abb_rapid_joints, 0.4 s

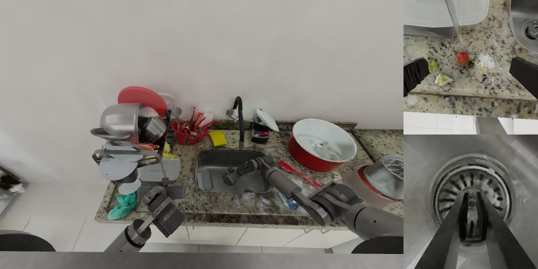R joints 131 -81 -112 -28 23 49 -21, 618 -174 -164, 29 24 -93, 63 -78 0, 10. L joints 82 114 -52 -93 42 102 -46, 398 149 110, 45 2 -89, 5 -100 0, 96. Torso joints 227. Base. Camera 62 1 846, 68 0 -74, 1 -100 0
T_ROB_R: MoveAbsJ [131.1,-81.3,-111.7,-28.4,23.0,49.3,-20.9], vmax, fine, tool0;
T_ROB_R: g_MoveTo 10.5;
T_ROB_L: MoveAbsJ [82.3,114.4,-51.5,-93.0,41.9,102.4,-46.5], vmax, fine, tool0;
T_ROB_L: g_MoveTo 96.0;
Set_torso [227.1];
Set_base [0.0,0.0,0.0];

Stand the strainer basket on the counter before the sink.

T_ROB_R: MoveAbsJ [131.4,-81.3,-113.7,-33.2,23.8,53.4,-18.0], vmax, fine, tool0;
T_ROB_R: g_MoveTo 0.0;
T_ROB_L: g_MoveTo 94.9;
